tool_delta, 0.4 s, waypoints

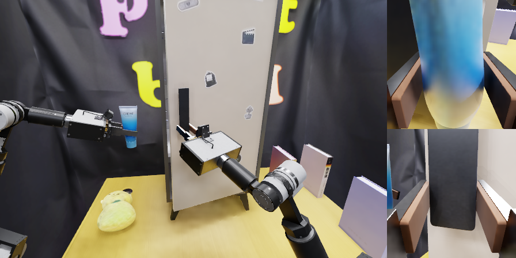R -27 183 533, -60 -26 76, 78 0 62, 30. L -198 203 559, 87 31 38, 40 0 -92, 36. Base. Camera 655, 0 33 94, 100 0 0

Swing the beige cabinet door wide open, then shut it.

R534504373545500512489 L501503512506501498490 B500500500
